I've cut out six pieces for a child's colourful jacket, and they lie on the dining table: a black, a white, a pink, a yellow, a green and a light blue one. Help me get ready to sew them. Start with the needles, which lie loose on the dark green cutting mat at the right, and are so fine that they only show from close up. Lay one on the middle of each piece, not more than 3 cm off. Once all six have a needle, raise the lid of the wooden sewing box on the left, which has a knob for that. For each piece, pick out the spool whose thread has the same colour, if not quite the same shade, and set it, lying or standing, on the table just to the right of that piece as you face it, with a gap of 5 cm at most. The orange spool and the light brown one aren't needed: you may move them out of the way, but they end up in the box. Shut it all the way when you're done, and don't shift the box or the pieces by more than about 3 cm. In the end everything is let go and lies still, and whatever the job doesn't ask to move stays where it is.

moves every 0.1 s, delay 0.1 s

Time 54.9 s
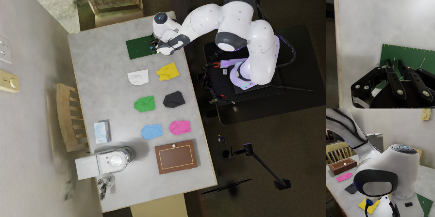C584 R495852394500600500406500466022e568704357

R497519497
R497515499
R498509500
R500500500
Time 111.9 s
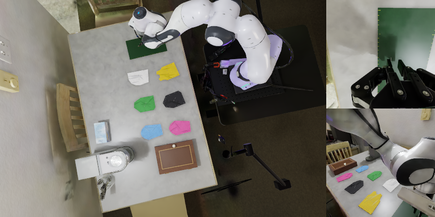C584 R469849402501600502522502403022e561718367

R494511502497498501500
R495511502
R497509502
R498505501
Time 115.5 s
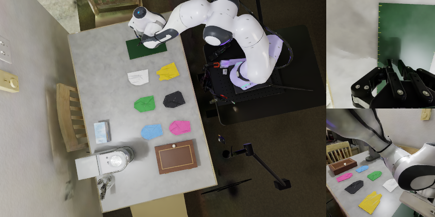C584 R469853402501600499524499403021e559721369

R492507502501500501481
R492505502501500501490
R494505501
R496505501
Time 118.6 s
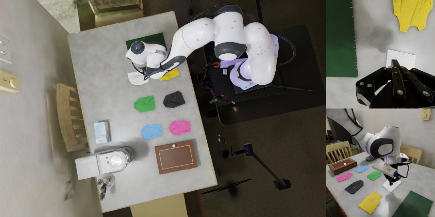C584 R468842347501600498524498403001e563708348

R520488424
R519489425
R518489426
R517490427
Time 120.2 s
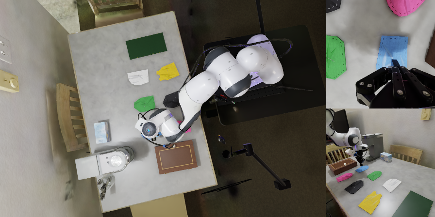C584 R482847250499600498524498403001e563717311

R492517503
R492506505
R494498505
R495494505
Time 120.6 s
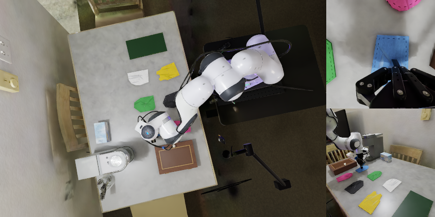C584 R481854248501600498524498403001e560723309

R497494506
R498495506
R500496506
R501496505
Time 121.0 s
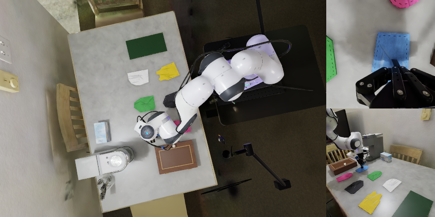C584 R480854249500600499524499403001e560724309

R502497503
R502497502
R502497501
R501497501
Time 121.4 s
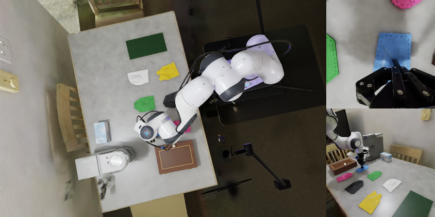C584 R480853250501600500524500403001e560723308

R501497501
R501498501
R501499501
hold
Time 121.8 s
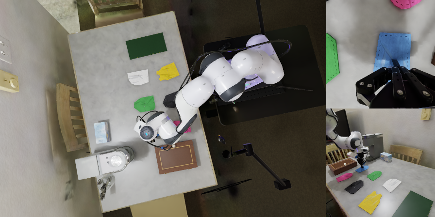C584 R480853250500600501524500403001e560723308

R502500501
R502501501
R502501501
hold
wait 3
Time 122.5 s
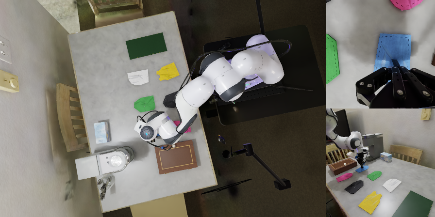C584 R480853250501600501524501403001e560723308

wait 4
R499500499499500501521
R499500499499500501521
R499489499499493501519
R499478500499485500510
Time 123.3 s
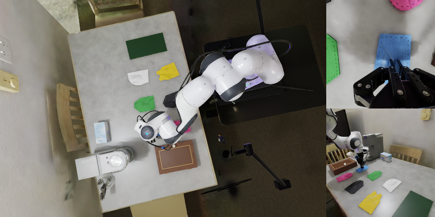C584 R480853250500600501524501403016e560722309

R500458499499471500500
R503442499499460499500
R513437496500452498500
R522438494500447498500
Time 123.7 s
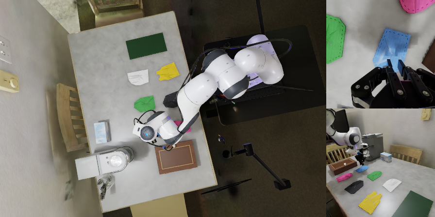C584 R479842249498600500549501413022e562718311

R540456485500444498509
R556473477501443498509
R567487471501442498513
R572494468501442498506
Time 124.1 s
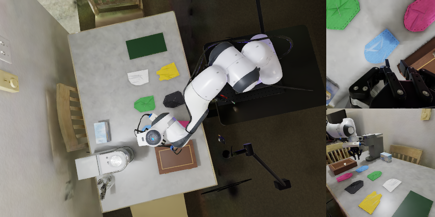C584 R489828243499600500587501450032e568709315

R566497470500444499511
R557497473499445499506
R539502481498460500505
R525505487498475500500
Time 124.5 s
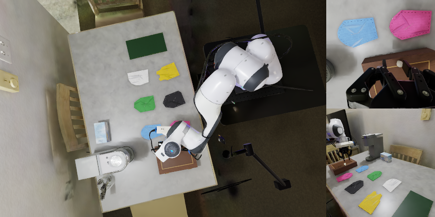C584 R510828232501600502600499503044e573704314

R509505494497487500500
R501502496497492500500
R496498496497495500500
R494496496497496501500
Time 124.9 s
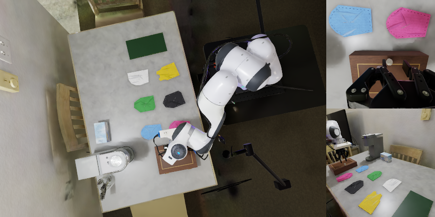C584 R516830231501600502599499516044e574704314

R494496496497497501500
R495496496497497500500
R496497497
R498498497
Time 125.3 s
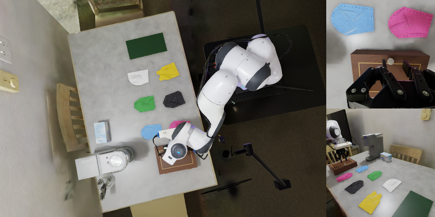C584 R515830231500600500598500519044e574703314

R499499497
R500500497
R501501498
R500501498
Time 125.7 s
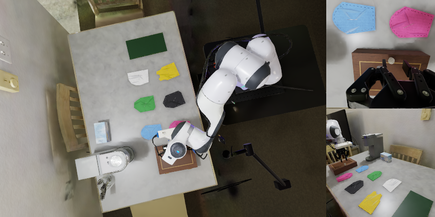C584 R515829230500600500598500520044e573703315

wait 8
Re489506509
Re480511519
Re472516528
R498501502e468521532
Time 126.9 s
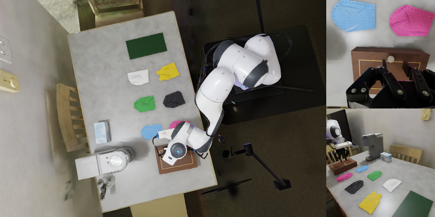C584 R515829230501600499598500521044e571705317

R498501501e467525533
Re468528532
R501500497e469531531
R501499496e471533530
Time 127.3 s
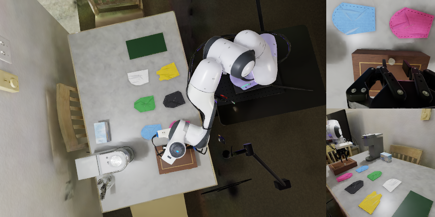C584 R514830231501600500598499519044e562711327

R501499497e473535529
R500499498e474537528
Re476539526
Re479538523
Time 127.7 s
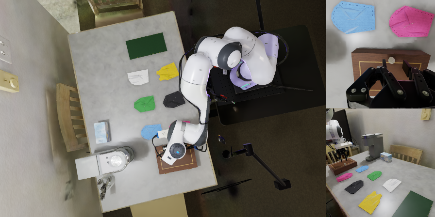C584 R515830230501600500598499519044e554721335

hold
hold
R500498501
R500497503502499502500
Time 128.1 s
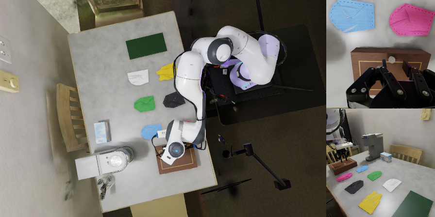C584 R515831229503600498598498519044e549730340

R500496503502499503500
R499496503502500502500
R499498504
R499500504
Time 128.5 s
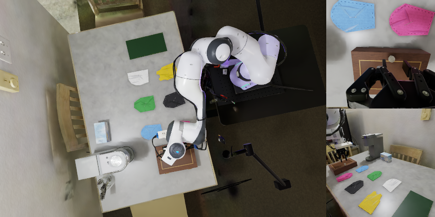C584 R515830229502600499598499519044e549730340

R499500503
R499500503
R499500503
R499500503
R499500503
R500500502
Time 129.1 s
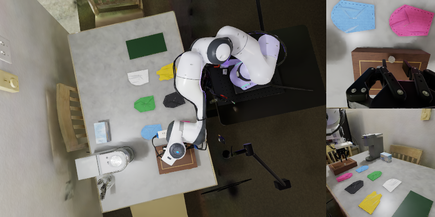C584 R515829230501600499598499519044e549730340

hold
hold
hold
hold
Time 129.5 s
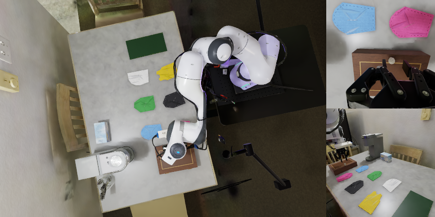C584 R515829230500600500598500519044e549729340

hold
R501501498
R501500498
R501500498
R501500498
R501500498
R501500498
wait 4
R500505496
R500510493
R500517493
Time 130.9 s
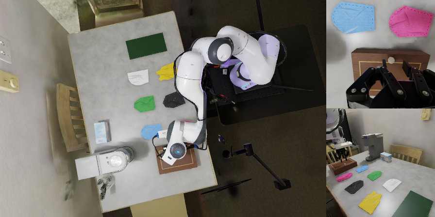C584 R515830230501600500598499519044e549729339

R499521493
R497521494
R496520494
R495517494
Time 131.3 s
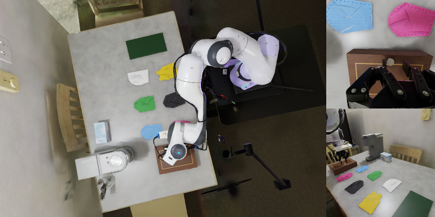C584 R516835230501600501598499519044e549730337

R495515494
R496512493499500501484
R497509493499500500484
R497507493498499500487
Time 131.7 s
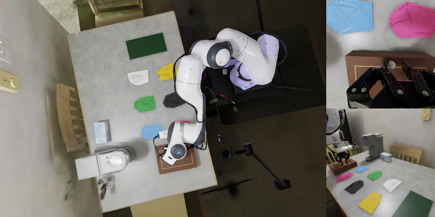C584 R516838230500600501598499519037e549731336

R497506493
R497506493
R497506494
R498506494
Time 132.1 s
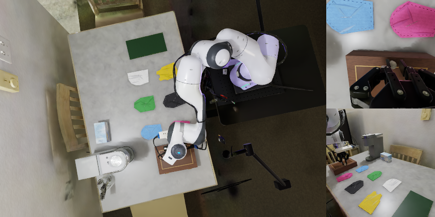C584 R515838229500600501598500519028e548732336

R500504494
R501501495
R501498497
R500497499
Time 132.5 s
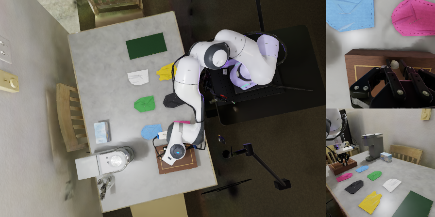C584 R515840228501600499598500519028e547734336

R500497502501500500472
R500498503501500500472
R500499504502500500475
R500499504502500500481
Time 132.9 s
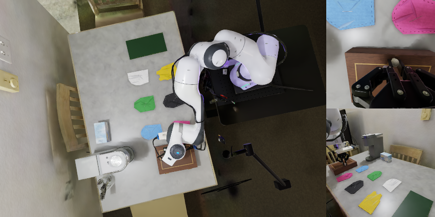C584 R515840227501600499598500519019e547735336

R500499504502500500481
R500499504502500500481
R500499504
R500499504
R500500504
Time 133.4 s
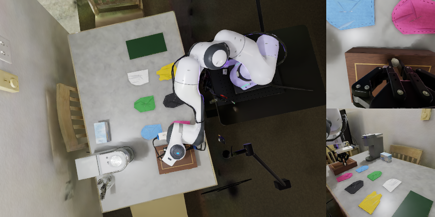C584 R515839227501600499598500519019e547735336

R500500504
R500500504
R500500504
R500500504
R500500504
R500500504
R500500504
R500500504
R500500504
R500495503
R500490502
R501482500
R501476498
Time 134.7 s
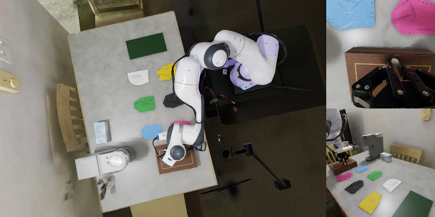C584 R515839227501600500598499520019e547734336

R502470495
R502466492
R503464489
R503464487
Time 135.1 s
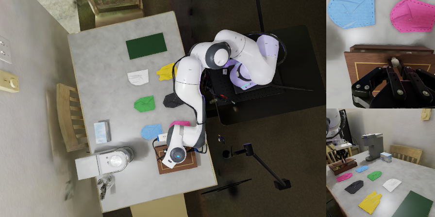C584 R515832225501600501598499519020e548733335

R503466485
R503467483
R504469480
R504470478
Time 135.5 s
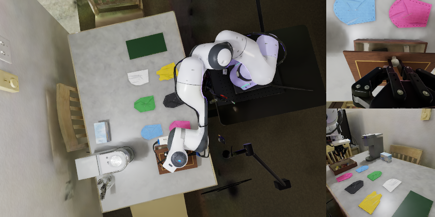C584 R516824222501600501598499518020e549730333

R505471475
R505472472
R506474470
R506476467
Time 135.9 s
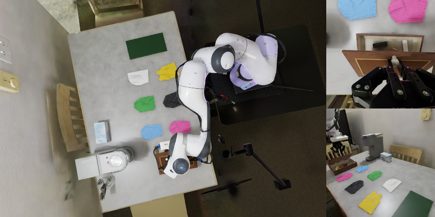C584 R517817216500600502598499518020e551728328

R507479465
R507481463
R508484461497499499490
R508487461497499499490
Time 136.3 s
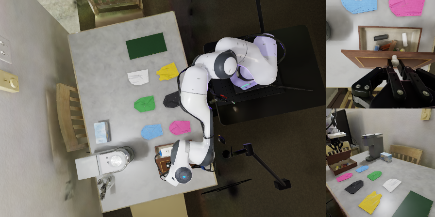C584 R519811209499600503598500519020e553728321

R508490460497499499490
R508493460497500498490
R508496460497500498490
R508499460498500497490
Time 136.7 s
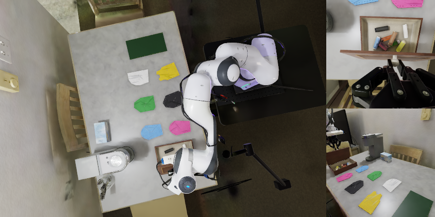C584 R521807199498600502598502519020e555729312

R507501461498500497490
R507504461497500497490
R507505463497500497490
R507507465497499496490
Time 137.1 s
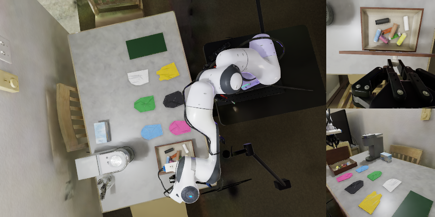C584 R522806192497600503598502519020e558731305

R506508467497499496490
R506509469497499496490
R506509471497499497490
R505509473498500497490
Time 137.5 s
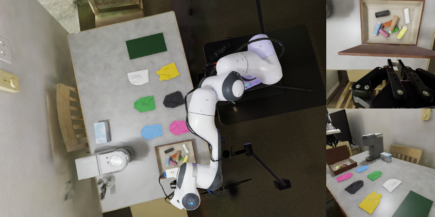C584 R523806185498600502598502519019e561734298

R505510475498500497490
R504510476498500497490
R504510478497499498490
R504509480497499498490
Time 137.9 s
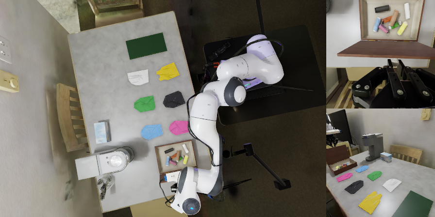C584 R524807181499600502598501519019e563736293

R503509483497499498490
R502509484498499498490
R502508486
R501508488
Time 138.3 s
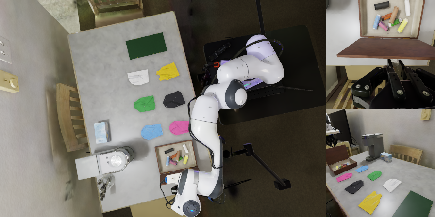C584 R525807179499600502598500519019e565738290

R501508489497499499490
R501507490497499499490
R501507490497499499490
R501507490497499499490
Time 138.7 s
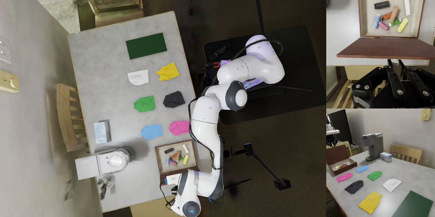C584 R525807178499600502598500519019e565738289

R501507491
R500506494
R499505497
R499504500
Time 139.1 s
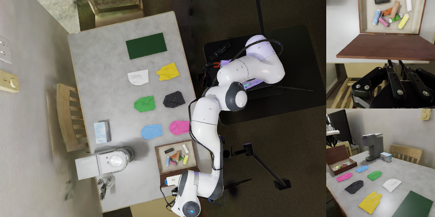C584 R526808175500600500598500520019e565740288

R498503502
R498503503
R498503504
R498503504
R499502502
R499500500
R499500500501501500525
